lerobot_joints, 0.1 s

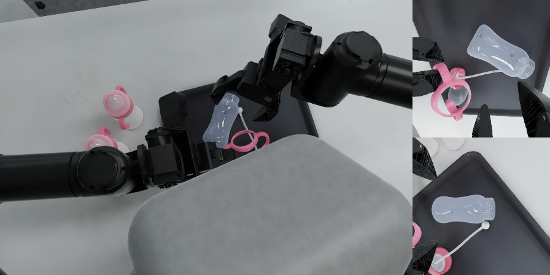R joints -54 -53 68 -124 -168 -3 -77, 319 -72 129, -12 32 -94, -49 -84 -22, 92. L joints 113 130 79 -142 144 -9 54, 215 -40 114, 3 -52 -85, 3 -85 52, 10. Camera 148 25 826, 17 -3 -98, -17 -99 0
{"right_j1.pos": -54.1, "right_j2.pos": -53.3, "right_j3.pos": 68.1, "right_j4.pos": -123.8, "right_j5.pos": -168.4, "right_j6.pos": -2.8, "right_j7.pos": -77.1, "right_grip.pos": 100, "left_j1.pos": 112.8, "left_j2.pos": 130.0, "left_j3.pos": 78.6, "left_j4.pos": -141.7, "left_j5.pos": 144.2, "left_j6.pos": -8.8, "left_j7.pos": 53.7, "left_grip.pos": 11}

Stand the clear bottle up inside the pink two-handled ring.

{"right_j1.pos": -53.3, "right_j2.pos": -52.3, "right_j3.pos": 69.2, "right_j4.pos": -122.8, "right_j5.pos": -167.2, "right_j6.pos": -2.8, "right_j7.pos": -76.3, "right_grip.pos": 100, "left_j1.pos": 110.6, "left_j2.pos": 129.1, "left_j3.pos": 77.9, "left_j4.pos": -143.2, "left_j5.pos": 140.6, "left_j6.pos": -5.9, "left_j7.pos": 54.6, "left_grip.pos": 0}
